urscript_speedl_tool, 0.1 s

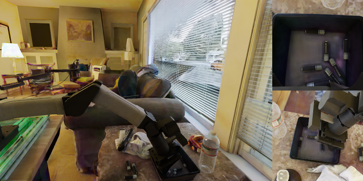R 120 477 477, 44 88 18, 28 6 -96, 55. Camera 500, 1 26 97, 100 -3 0

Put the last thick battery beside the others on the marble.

speedl(in_tool([0.007, -0.001, 0.002, 0.00, 0.00, 0.00]), a=5)
rq_move(102)
